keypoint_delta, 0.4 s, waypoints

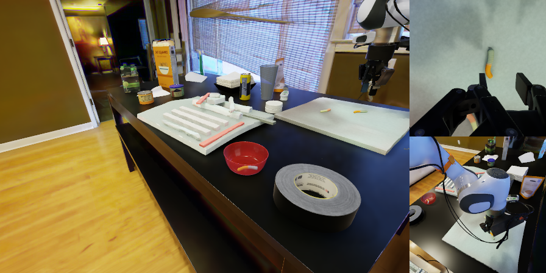R 622 229 761, 3 100 1, -1 1 -100, 40. Camera 337, -3 46 89, 100 6 0

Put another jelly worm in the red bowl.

R505518511490501500493499491
